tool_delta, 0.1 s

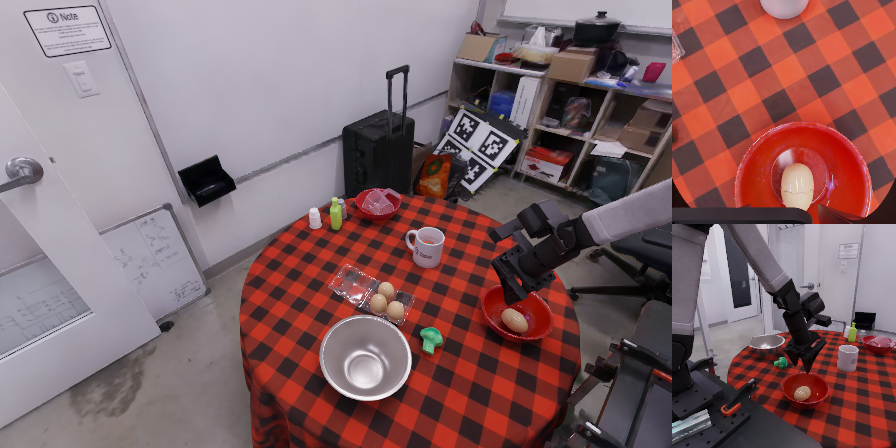R 392 641 500, -21 91 35, 86 0 51, 57. Camera 761, -3 63 78, 100 5 0

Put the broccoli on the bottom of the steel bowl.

R508454487489493528508
